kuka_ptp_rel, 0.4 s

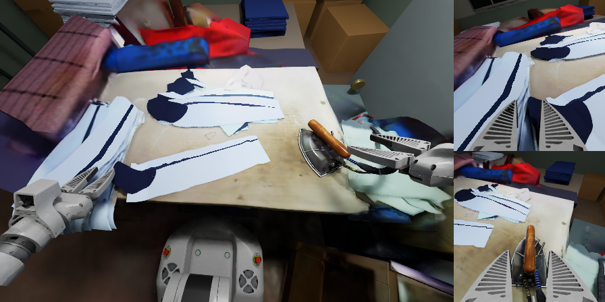R joints -81 -67 38 -100 42 -42 46, 519 -468 172, 65 35 -67, 47 -88 0, 74. L joints 93 12 -13 -153 -6 56 -1, 427 329 87, 81 9 -57, -2 -98 -20, 45. Camera 290 -116 561, 44 7 -90, 6 -100 -4

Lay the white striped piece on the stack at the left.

R: GRIP(75.1)
L: PTP_REL {A1 -0.22, A2 -0.02, A3 -0.13, A4 -0.15, A5 0.06, A6 0.35, A7 -0.18}
L: GRIP(45.8)
